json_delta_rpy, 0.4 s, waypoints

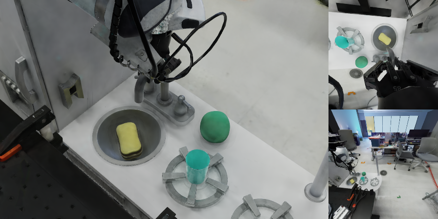R 609 186 151, -1 15 -99, -9 98 15, 20. Camera 160 -316 885, 44 44 -79, 71 -70 0

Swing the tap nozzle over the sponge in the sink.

{"arm": {"position": {"x": -1.8, "y": -1.9, "z": 0.0}, "rotation": {"roll": -0.8, "pitch": 0.0, "yaw": -0.8}, "grip": 0.48}}
